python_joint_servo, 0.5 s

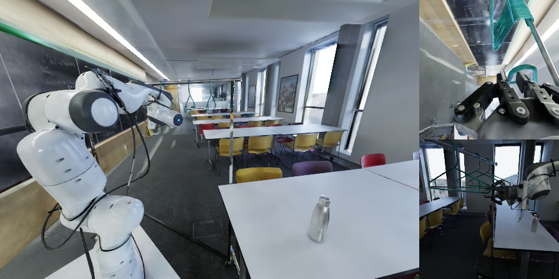R joints 34 -16 -4 -123 106 124 -20, 454 -443 642, 99 -11 5, -6 -7 100, 24. Camera -514 35 732, 65 -70 -28, -74 -67 -3
arm.servo_j([0.598, -0.272, -0.061, -2.153, 1.855, 2.167, -0.356])
arm.gripper.move(0.024)

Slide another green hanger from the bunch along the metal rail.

arm.servo_j([0.600, -0.253, -0.070, -2.139, 1.882, 2.148, -0.385])
